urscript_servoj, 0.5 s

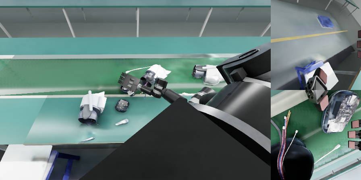R joints 122 -72 -99 -38 -40 -27 18, 686 -476 26, 38 48 -79, 85 -53 8, 96, tips -34 88 163, 27 195 215, 14 216 187, 13 235 157. L joints 78 70 120 112 59 -75 136, 462 513 226, 74 -14 -65, -16 -99 4, 117, tips -33 -92 163, 54 -218 212, 49 -244 186, 46 -262 154. Torso joints 12. Base. Head -40 52. Camera 97 -42 908, 48 -40 -78, -64 -77 1
servoj([2.1221, -1.2646, -1.7192, -0.6716, -0.7034, -0.4653, 0.3058]) # right
rq_move(46) # right
set_thumb([-0.034, 0.088, 0.163]) # right
set_index([0.027, 0.195, 0.215]) # right
set_middle([0.014, 0.216, 0.187]) # right
set_ring([0.013, 0.235, 0.157]) # right
servoj([1.3594, 1.2237, 2.0885, 1.9564, 1.0350, -1.3106, 2.3706]) # left
rq_move(10) # left
set_thumb([-0.033, -0.092, 0.163]) # left
set_index([0.054, -0.218, 0.212]) # left
set_middle([0.049, -0.244, 0.186]) # left
set_ring([0.046, -0.262, 0.154]) # left
set_torso([0.012])
set_base([0.000, 0.000, 0.0000])
set_head([-0.7001, 0.9015])

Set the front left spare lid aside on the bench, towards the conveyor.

servoj([2.1068, -1.2593, -1.7200, -0.6911, -0.7017, -0.4613, 0.3105]) # right
rq_move(29) # right
set_index([0.031, 0.199, 0.219]) # right
set_middle([0.028, 0.224, 0.193]) # right
set_ring([0.028, 0.243, 0.162]) # right
set_index([0.055, -0.218, 0.212]) # left
set_base([0.000, 0.000, -0.0001])
set_head([-0.6983, 0.9038])
